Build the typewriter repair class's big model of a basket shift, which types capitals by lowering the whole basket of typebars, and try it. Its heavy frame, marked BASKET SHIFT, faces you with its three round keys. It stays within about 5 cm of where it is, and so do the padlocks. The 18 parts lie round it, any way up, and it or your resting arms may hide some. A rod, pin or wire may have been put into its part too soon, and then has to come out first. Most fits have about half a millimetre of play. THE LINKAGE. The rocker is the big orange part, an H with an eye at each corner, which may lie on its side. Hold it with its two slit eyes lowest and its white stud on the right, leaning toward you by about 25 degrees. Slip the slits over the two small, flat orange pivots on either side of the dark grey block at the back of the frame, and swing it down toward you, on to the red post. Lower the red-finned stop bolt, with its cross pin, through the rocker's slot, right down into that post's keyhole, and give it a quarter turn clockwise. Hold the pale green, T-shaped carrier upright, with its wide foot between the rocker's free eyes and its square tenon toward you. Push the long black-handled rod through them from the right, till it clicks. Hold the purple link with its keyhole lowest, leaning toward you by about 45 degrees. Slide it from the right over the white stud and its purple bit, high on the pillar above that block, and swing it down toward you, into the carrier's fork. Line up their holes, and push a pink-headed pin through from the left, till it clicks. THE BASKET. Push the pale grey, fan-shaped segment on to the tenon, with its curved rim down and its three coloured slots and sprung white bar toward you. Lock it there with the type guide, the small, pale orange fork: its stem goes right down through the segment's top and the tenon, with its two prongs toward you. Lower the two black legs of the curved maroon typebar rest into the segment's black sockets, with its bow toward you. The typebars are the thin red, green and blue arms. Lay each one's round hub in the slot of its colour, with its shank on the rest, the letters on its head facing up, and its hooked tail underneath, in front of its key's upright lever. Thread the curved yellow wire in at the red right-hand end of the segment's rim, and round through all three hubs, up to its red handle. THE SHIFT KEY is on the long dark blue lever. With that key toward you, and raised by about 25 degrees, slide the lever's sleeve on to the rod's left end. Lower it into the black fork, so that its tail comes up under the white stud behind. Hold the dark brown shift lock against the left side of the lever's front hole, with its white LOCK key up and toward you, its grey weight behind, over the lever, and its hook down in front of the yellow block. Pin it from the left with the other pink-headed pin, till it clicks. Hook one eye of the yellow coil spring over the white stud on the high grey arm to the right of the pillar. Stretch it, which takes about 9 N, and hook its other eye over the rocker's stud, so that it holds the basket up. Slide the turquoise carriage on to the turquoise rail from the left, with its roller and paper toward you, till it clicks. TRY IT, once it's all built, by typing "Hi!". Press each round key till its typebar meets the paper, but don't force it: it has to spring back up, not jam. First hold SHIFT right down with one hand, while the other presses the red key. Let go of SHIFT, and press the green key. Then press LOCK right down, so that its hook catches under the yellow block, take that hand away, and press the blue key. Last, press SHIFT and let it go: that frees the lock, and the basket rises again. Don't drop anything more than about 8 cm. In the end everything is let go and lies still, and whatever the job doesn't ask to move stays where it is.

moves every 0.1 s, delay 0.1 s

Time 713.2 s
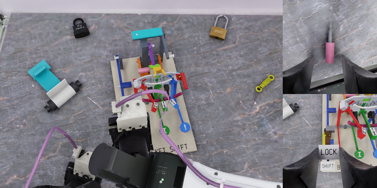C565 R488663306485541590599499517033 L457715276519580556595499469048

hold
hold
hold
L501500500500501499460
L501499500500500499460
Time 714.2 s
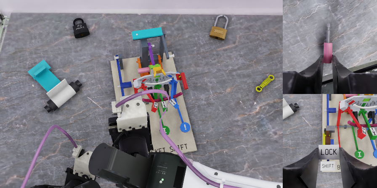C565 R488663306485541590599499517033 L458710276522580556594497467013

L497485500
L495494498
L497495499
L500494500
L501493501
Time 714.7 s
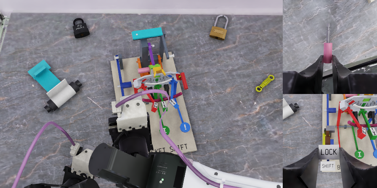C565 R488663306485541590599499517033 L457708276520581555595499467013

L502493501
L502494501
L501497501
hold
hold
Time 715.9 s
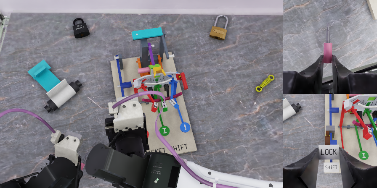C565 R485667307485541590599499517033 L449701284526577558595491470013

R486550503 L486512511491537495490
R493547507 L495507514493540490490
R498542508501502502490 L509499518496544485490
R499538509501502502490 L515489526501544481490
R499533509 L518485531505540480490
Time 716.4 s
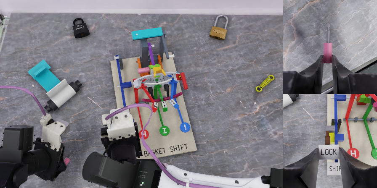C565 R482682307484541590598499518033 L439706290543585531583477448013

R502530510 L518486530505536480490
R505527511502501500490 L522488525503533481490
R505525510 L525488521500531481490
R505524509 L529489519498529481490
R504521508 L532489517495528481490
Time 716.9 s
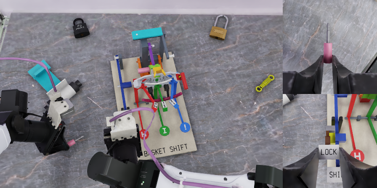C565 R482688309484539591599500517033 L442703305564576511554466423013

R505519508 L537490512493526481490
R505518507 L540489508492524482490
R506518505 L533490498493518485490
R505517504 L530489494493513487490
R504517502 L527490491492510488490
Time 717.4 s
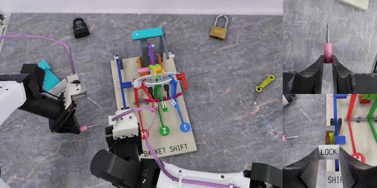C565 R483689311484538591599501517033 L450703313573568491528458414013

R505517502 L528490494492509489490
R505517502 L527493493492507490490
R505515502 L524494491493504491490
R503509501 L522493490493502492490
R500502501 L518493491494501493490
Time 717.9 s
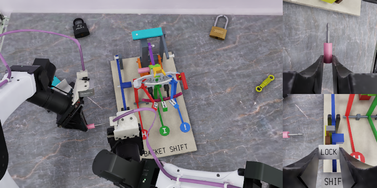C565 R484693311485540591599498517033 L455702315575564483519456412013

L518494492494501493490
L519495492493500494490
L519495492493500494490
L519495493493499494490
L516496493494499494490
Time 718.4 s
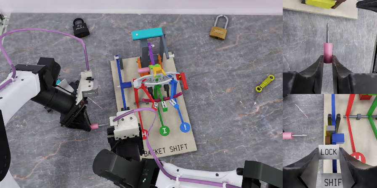C565 R484693311485539591599499517033 L458701315575564481516455412013

L514496494494498494490
L513496494494499494490
L512496493494499494490
L512496492494499494490
L512496492494499495490
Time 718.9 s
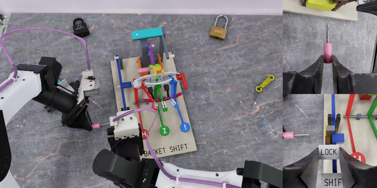C565 R484693311485539591599499517033 L459701315575563482517455412013

L511497493495499495490
L507498494496499497490
L503499495497499498490
L501501496
L500502497
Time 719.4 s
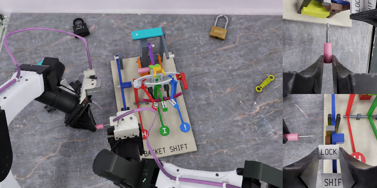C565 R484693311485539591599499517033 L462699314578559480516451414013

L499502497
L499502497
L499502498
L499502499
hold
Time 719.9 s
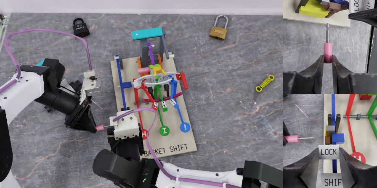C565 R484693311485539591599499517033 L462700313578559480516450415013

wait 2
L501500501
R501500501 L504500501500501501490
R501501501501501500490 L506500501500502502490
R501501501 L507500502500502502490
R501501501 L507500504500502503490
R501502502 L507500506501501503490
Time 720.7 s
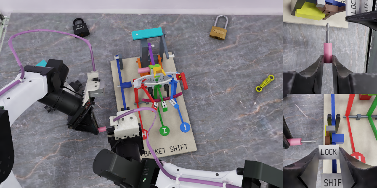C565 R484693311485539591599499517033 L464700312578559477514448416013

R502502502 L507499508502501503490
R502503502 L506498509503501503490
R502503502 L505498510503501503490
R501503501 L503498511503500503490
R501503501 L502499510503500503490
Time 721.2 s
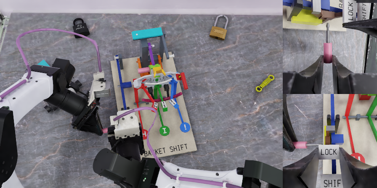C565 R484693312485539591599499516033 L467700312577559475513447416013

R501503501 L501499510503500503490
R501503501 L501499510503500503490
R501503501 L502499510503500503490
R501502501 L501500509503500503490
L500500509503500502490
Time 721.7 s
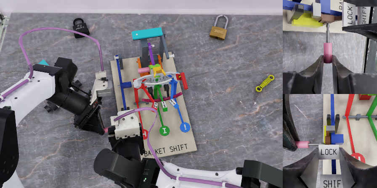C565 R484694312485539591599499517033 L468700312577559475514447416013

L499500509504500502490
L499499509504500502490
L499499509504500502490
L498499508503500502490
L498499508503500502490
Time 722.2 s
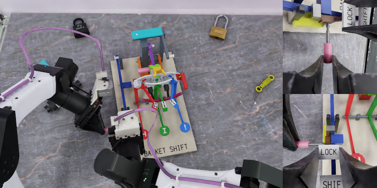C565 R484694312485539591599499516033 L468700312576560476514448416013

L499499506
L499500503
hold
hold
hold
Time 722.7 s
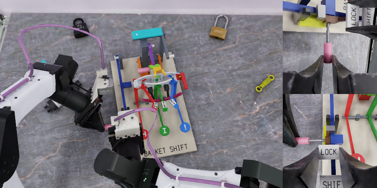C565 R484694312485539591599499516033 L468700314575562477515450415013

hold
L501500500
hold
L502500500
L503500500
L503499500
L504499501
L504499501
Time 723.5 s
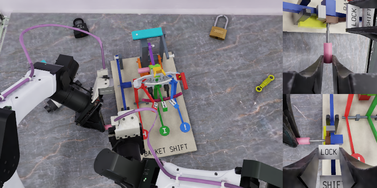C565 R484694312486539591599499516033 L468700314575562477515450415013

L504500501
L504500501
L504500501
L505499502
L505499502
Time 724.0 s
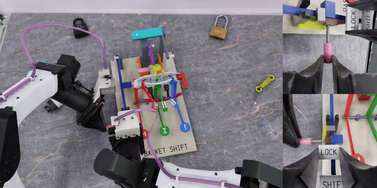C565 R484694312486539591599499516033 L469700314575562476515449415013

L505500502
L505500502
L505500502
L504500502
L504500502
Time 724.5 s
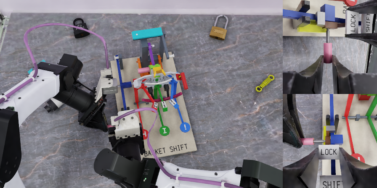C565 R484694312486539591599499516033 L471700314575562476515449415013

L504499502
L504499502
L505500503
L505500502
L505500503
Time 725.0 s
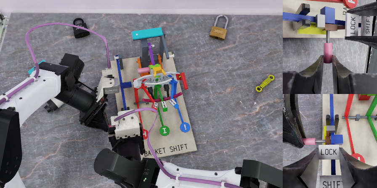C565 R484694312486539591599499516033 L472700314575562476515449415013

L506500503
L507499503
L506500503
L505500502
L505500502
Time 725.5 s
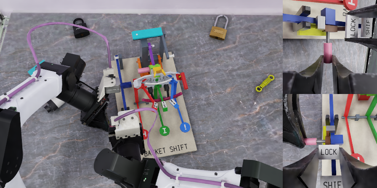C565 R484694312486539591599499516033 L472700314575562476516448416013

L505500502
L505500501
L504500501
L504500501
L503500501
hold
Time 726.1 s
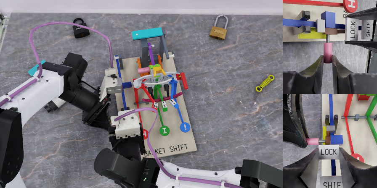C565 R485694312486539591599499516033 L474700315575562476515450415013

hold
hold
R499500499500500500514
R498500497500499500511
R498500498500499500511
hold
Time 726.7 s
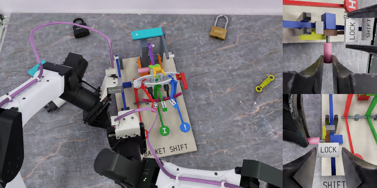C565 R485694312486539591599499516043 L474700315575562477514450415013

L499498500
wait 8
R499494496 L502499500
R500489493 L503499500
R501485490 L505498500
R502480489 L506498501
R502470487 L508498502
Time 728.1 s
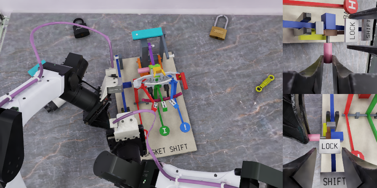C565 R485695310485540590598496518043 L474700315575562477515449415013

R503461486501502503500 L509498503
R503457486502503504500 L509499503
R505459487502503504500 L508500503
R507466489502504502500 L509500503
R508473492502504501500 L508500503
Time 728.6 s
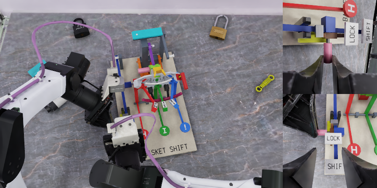C565 R484685304483540590598498519043 L475700315575562477516449416013

R507479496502503501500 L510498504502502498490
R507483499502503501500 L510497504503502497490
R506484501502503502500 L511497505503502496490
R505484501502503503500 L510497504503502496490
R504484501502503503500 L506499503502501497490
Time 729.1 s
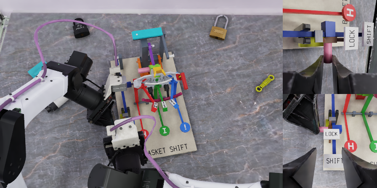C565 R485684303485541590598496518043 L477699316575561477515450415013

R503483501502503503500 L503501502501500499490
R502484501502502503500 L501502501500500500490
R500488501502502503500 L499503501499500501490
R500495500 L499503501
L500503502
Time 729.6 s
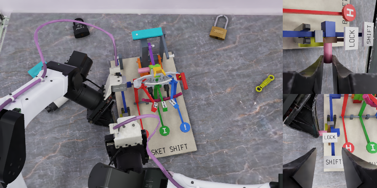C565 R486679303486538591599499516043 L477699316575561477515450415013

R500503500 L500503502
R499503500 L500503502
R499503500 L500503502
R499503500 L500503502
R499503500 L500502502
R499503500 L500502502
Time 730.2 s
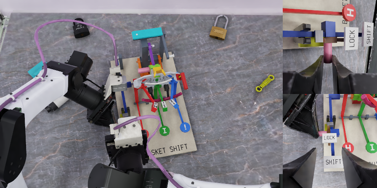C565 R486679303486538591599499515043 L477699316575561476515449415013

R499503500 L500502502
R499503500 L500501502
R499502500
R499502500
R499503500
R499502500
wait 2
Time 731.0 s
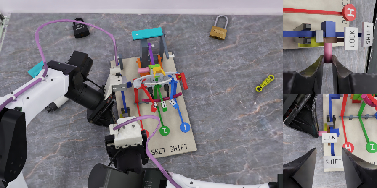C565 R486680303486538591599498515043 L477700316575561476515449416013

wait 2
L500500500501500500516
L500500500501500500516
L500500500501500500515
hold
L499500498
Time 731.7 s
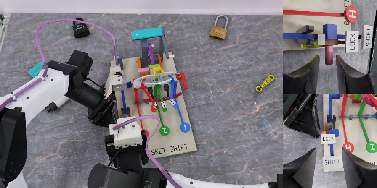C565 R486680303486538591599499515043 L477700317576561477515450414028

L499500498
L499500498
L499500498
L499500498
L499500498
L499500498
L499500498
L499500498
L499500498
L499500498
L499500498
L499500498
L499500498
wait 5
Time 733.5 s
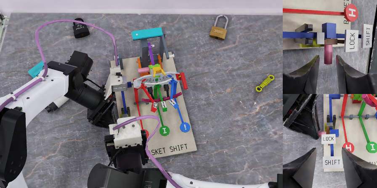C565 R486680303486538591599499515043 L477700316575562477515450415028

hold
R513493498500500502487 L496495502
R526486496501500505487 L492492503
R537480495501500506490 L489489504
R544475496502500509486 L494479508506501500509
R544474499502499511487 L500469513510502500509
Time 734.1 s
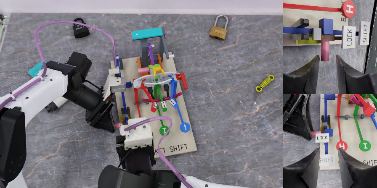C565 R493674301484536592599505515027 L475699314574562475516447417031

R543482500502499509491 L506463514514502500506
R544486504502499508489 L512459516517503501513
R543487508503499509489 L517460513517503502513
R541489509503499509493 L521462513517502503510
R539490513503498511500 L523462514517501504512
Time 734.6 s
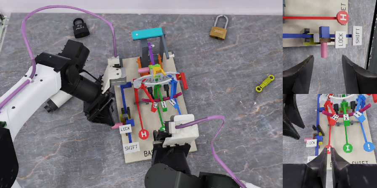C565 R510665302479529593597521516005 L478686318573567484514463408049

R537490516503497512500 L522462516518500504511
R534493517503496511500 L521463518518499503507
R529496522504495512500 L521463518519499503500
R523498526505494513500 L522463519520499503500
R517502527504493512500 L522464521520499503500
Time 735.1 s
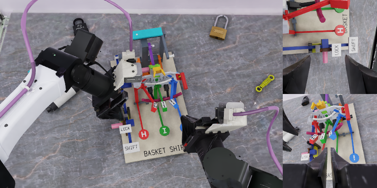C565 R526659311478520596591538513005 L485674320568573495513480403060

R510504531504492512500 L524464522520499502500
R503504533505490514500 L523465522521499502500
R500504534506490514500 L522466522520499502500
R496508536506490515500 L524465522521499502500
R492507536507489516500 L524464523522499502500
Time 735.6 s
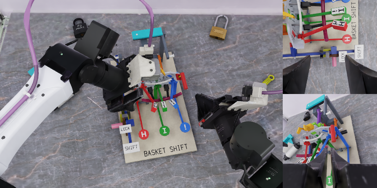C565 R534663326476514596586550514005 L492664323565576508511501401060

R491503535508490516500 L524468523521499502500
R489499534509491516500 L523472522520499502500
R487495530510492515500 L522476523519499502500
R487494527509494513500 L521480523517499502500
R489489523509495512500 L520484523515499501500
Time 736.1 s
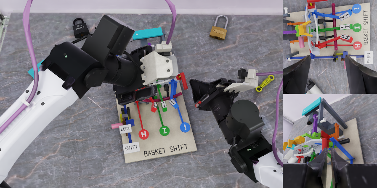C565 R532672341470511595578560517005 L499654326562575522510520403060

R492481517510496510500 L517488521513499501500
R495476510510497509500 L517489521513500501500
R498478504508497506500 L519487520514501500500
R499482502507498505500 L521486520514501500500
R500486501505498503500 L520486520513501499500
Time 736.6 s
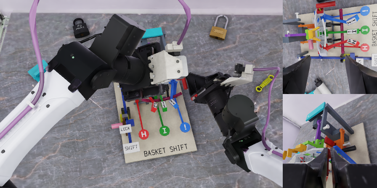C565 R530671345468505595573564521005 L501651328559575529510529405060

R500488501504498503500 L520486520513501499500
R500490501503498502500 L519486520513501499500
R500491501503498502500 L519486519513501499500
R499493500503499502500 L519487518512501498500
R499495499 L517489518510501498500
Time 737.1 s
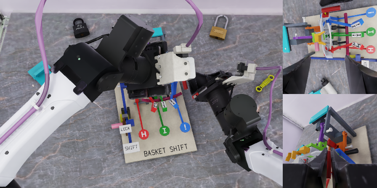C565 R530668345467501594572565524005 L504649329558574534508536407060

R499498499 L515490517509501497500
L515491516508500497500
R500503499 L514492515507500497500
R500503499 L514492514507501497500
R500503499 L513493512506501497500
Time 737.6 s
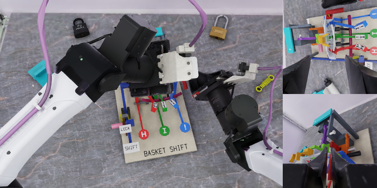C565 R529667345467499594571566526005 L505648331558573537508539408060

R500503499 L509494509504501498500
R500503499 L505495505503500498500
R501503500 L502496502
R501503500
R501503500 L499501498
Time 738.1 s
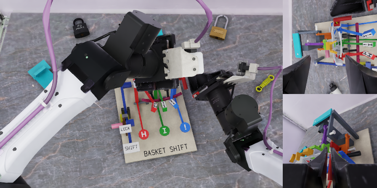C565 R529667345467499594571566526005 L508647334560569540509544410060

R500503499 L498502497
R501503500 L498502497
R501503500 L498502498
R501503500 L498502498
R500503499 L498502498
R501503500 L498502498
R501503500 L498501498
R501503500 L498499498
R500503499 L498498498
